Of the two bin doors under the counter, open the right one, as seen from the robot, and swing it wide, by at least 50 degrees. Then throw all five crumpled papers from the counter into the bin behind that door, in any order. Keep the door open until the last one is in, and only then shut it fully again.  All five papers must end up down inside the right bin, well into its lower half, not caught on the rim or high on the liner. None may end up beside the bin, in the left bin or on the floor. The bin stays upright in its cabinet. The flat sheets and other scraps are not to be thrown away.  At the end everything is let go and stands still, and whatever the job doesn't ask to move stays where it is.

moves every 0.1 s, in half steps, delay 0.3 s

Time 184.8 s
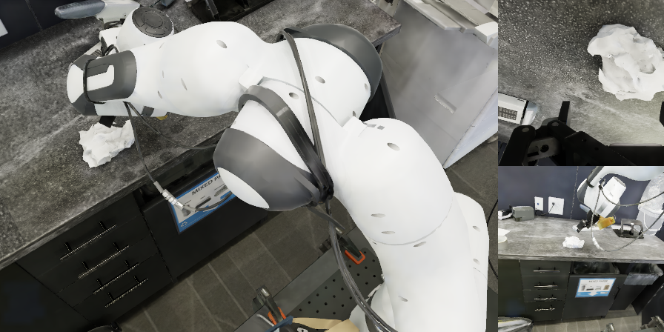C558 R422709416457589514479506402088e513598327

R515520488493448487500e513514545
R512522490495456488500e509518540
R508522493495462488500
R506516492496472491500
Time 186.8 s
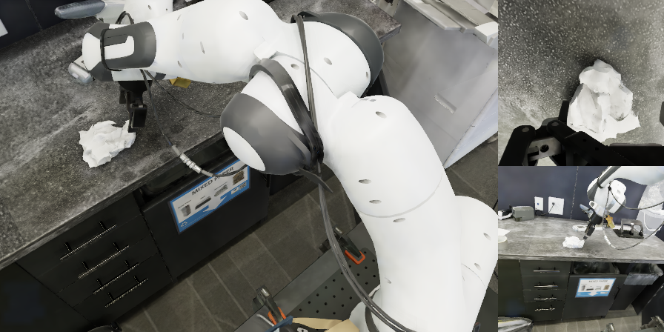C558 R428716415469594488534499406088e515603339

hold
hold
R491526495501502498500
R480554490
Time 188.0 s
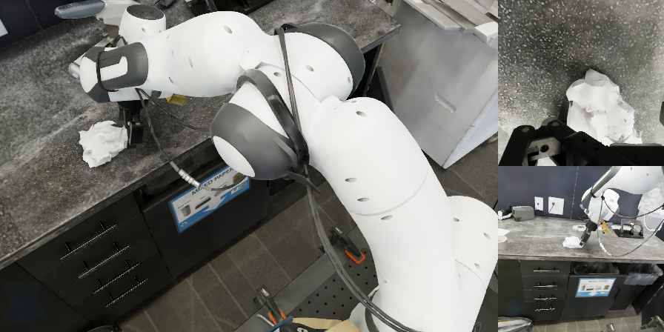C558 R424730410471595486534496406088e510610341

R480514512504504506500
R483506512504504506500
R484504510504504506460
R487506509504504506460
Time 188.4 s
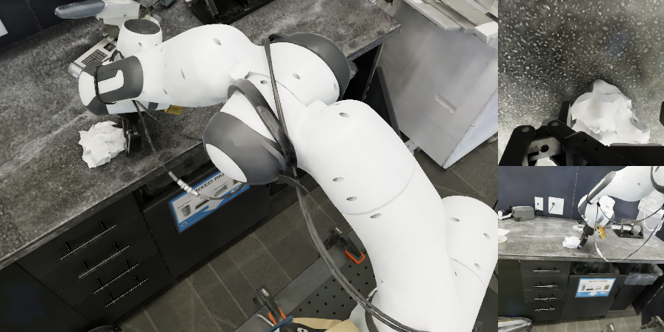C558 R423735410472595486534497406088e508614342

R489508508503504504460
R493508505504500502460
R495506502504498502460
R497508501502498501460
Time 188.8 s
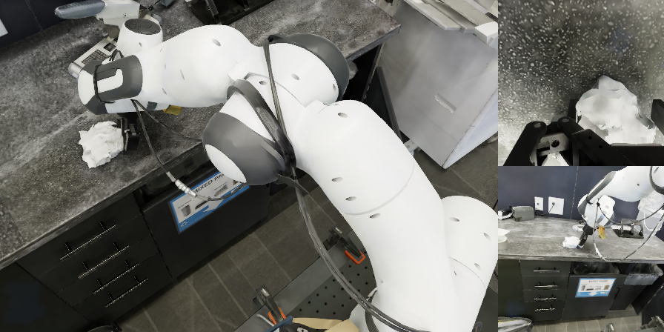C558 R421735411469594488532498405066e508614342

R501508498502498501460
R501506498501498498460
R501506498501500498460
R503506499
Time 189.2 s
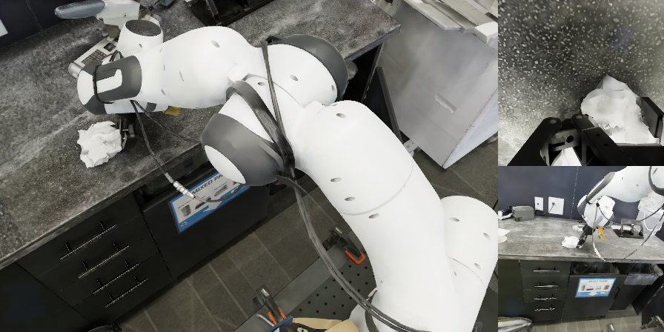C558 R420735412468594488532499405056e508615342

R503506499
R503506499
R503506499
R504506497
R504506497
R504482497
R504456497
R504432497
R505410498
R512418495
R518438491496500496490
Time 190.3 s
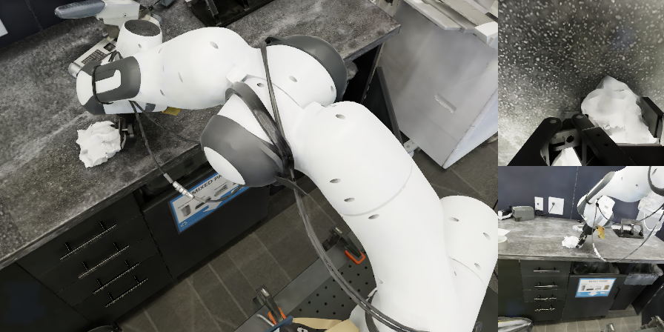C558 R420734412468594489532500405056e508614341

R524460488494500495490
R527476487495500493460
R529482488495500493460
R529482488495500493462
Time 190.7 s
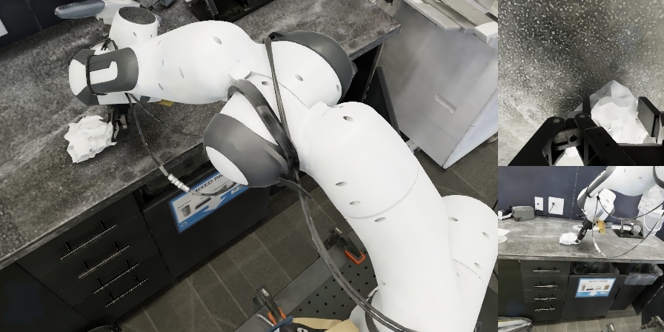C558 R417726413466594491532503405045e509611340

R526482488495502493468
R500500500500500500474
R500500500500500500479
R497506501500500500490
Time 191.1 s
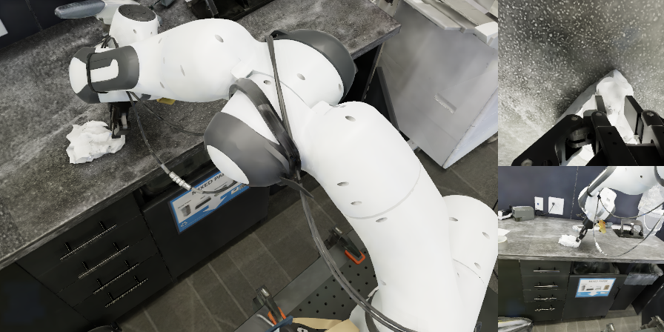C558 R419725413468594489532500405021e509611339

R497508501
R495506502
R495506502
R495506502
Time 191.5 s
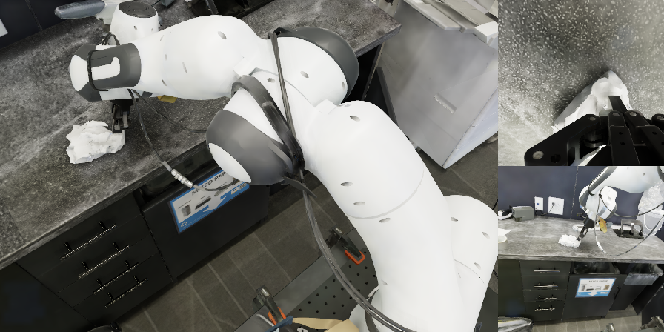C558 R420724412468594489532500405000e510610339

R496500500502506501540
R495494497500514500540
R495484493502524501540
R496474491502534501540
R498466490504540502540
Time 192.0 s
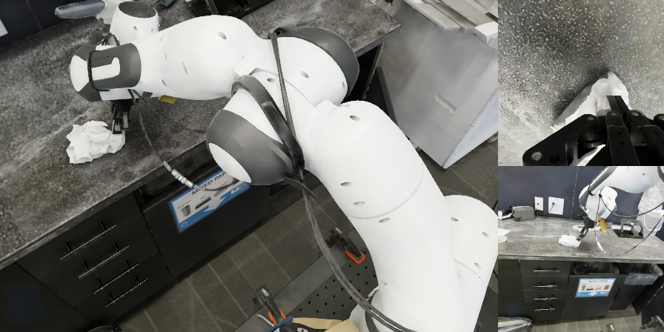C558 R420724412468594489530499405013e510609339

R502460487504544502540
R504464488504540502540
R505468489503534504538
R506480496503522504529
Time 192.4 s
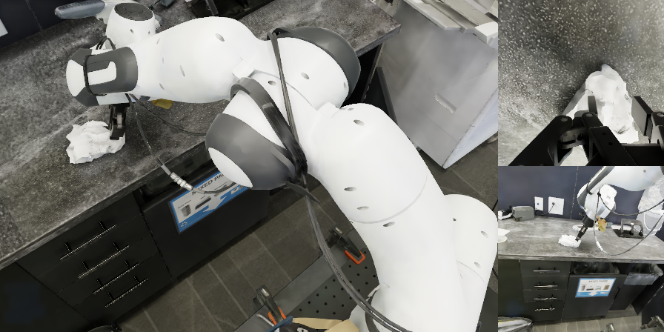C558 R418721410468594494513498401050e510607336

R506488501503514504520
R506494505504508502510
R503496508505506503500
R501498507505504503500
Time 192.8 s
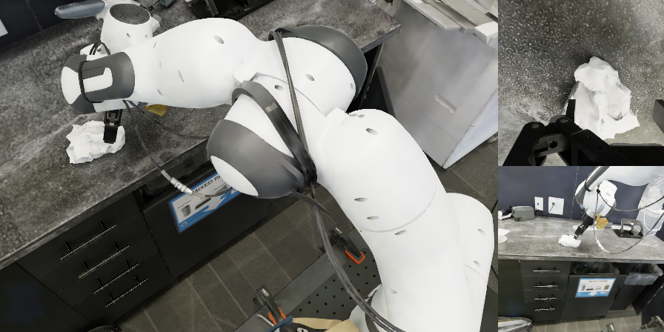C558 R419717408467595497501498400087e510603332

R499498506505504503500
R498498504
R497496501
R497496501
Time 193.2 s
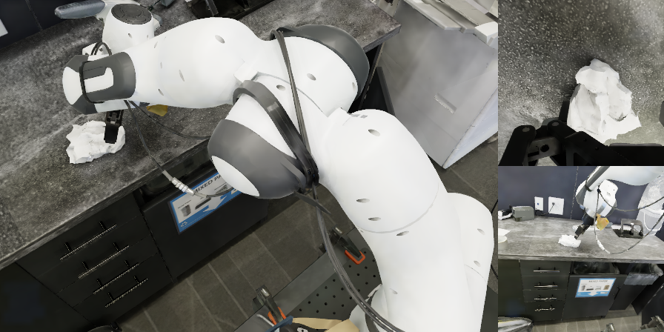C558 R419717409467595499500499400088e511603331

hold
hold
hold
hold
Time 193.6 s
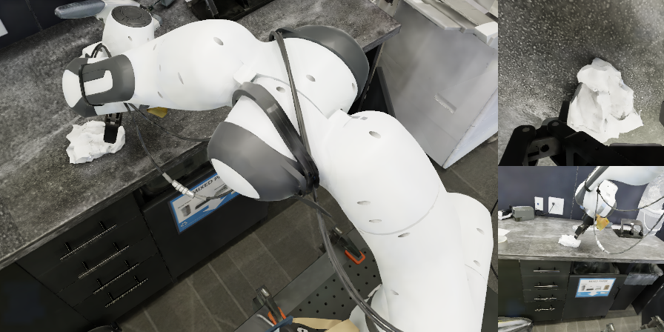C558 R419717409467594500498500400088e511602331

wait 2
R491520500
R482540500499498502500
R470562501
R464576504
R460576509
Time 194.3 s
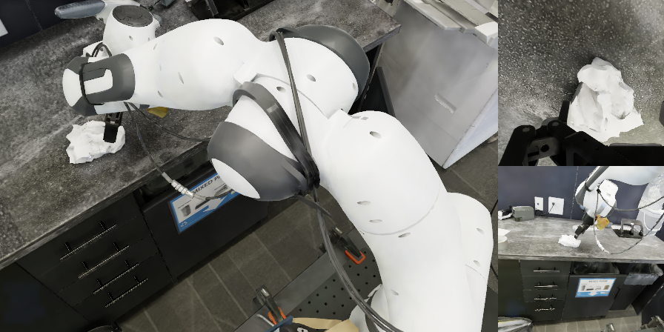C558 R419717409466594500498499400088e510603331

R461562514
R465550516
R467542517
R470536516
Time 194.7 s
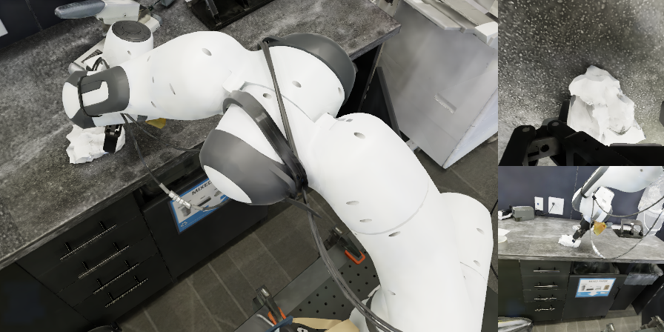C558 R417725407467594500498499400088e507606332

R472532515
R474532516
R474530516
R475530514
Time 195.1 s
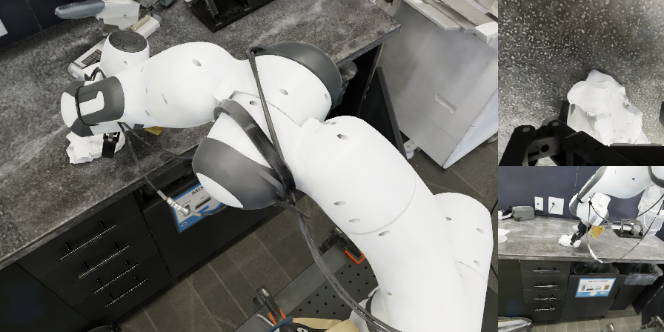C558 R415731407467595500498499400088e505611333

R475530514
R478526513
R479520514
R482516513
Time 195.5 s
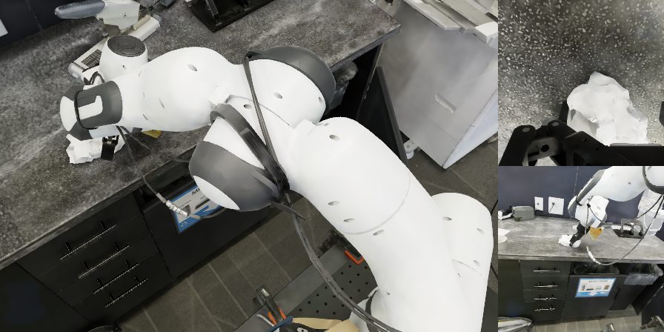C558 R414734408467595500498499400088e503613333

R482512513
R483510512
R483510512498498504460
R487512512498498504460
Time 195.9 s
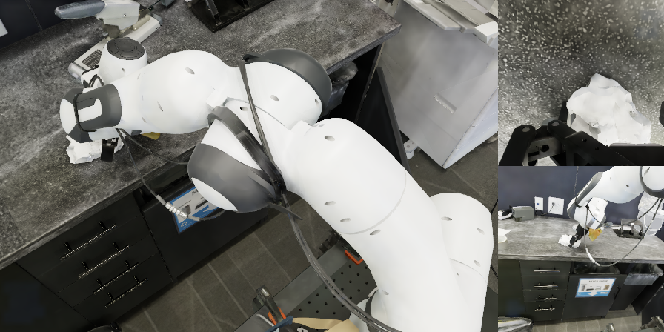C558 R413735408467595500498500400088e503615334

R491510509499498502460
R496506504499498502460
R497502501500500500460
R500504496498500499460
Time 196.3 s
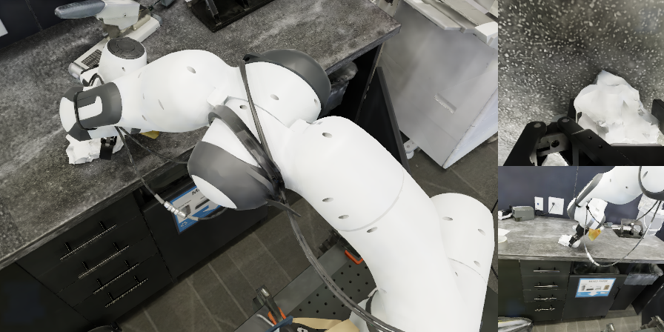C558 R411736409466594500498499400067e503616335

R500502496498500499460
R501502494498500499460
R503502495
R503502495
